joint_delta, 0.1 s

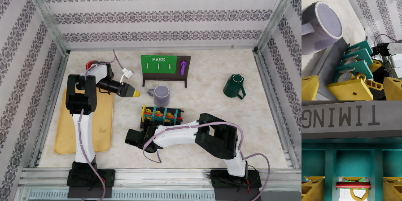R joints 74 116 72 -39 59 -99, 241 16 79, 85 -17 -50, 20 98 -1, 58. L joints -5 131 96 -85 74 60, 352 113 120, -22 -94 -24, -51 -10 85, 73. Camera -185 17 963, 51 3 -86, 1 -100 -3

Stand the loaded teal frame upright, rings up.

R498500497505498503487 L500500500500500500501
